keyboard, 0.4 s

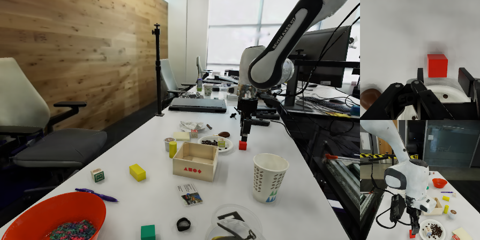R 265 328 730, 1 100 0, -20 0 -98, 51. Camera 384, 0 33 94, 100 -1 0

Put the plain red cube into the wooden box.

> d1 f15 w1 j1
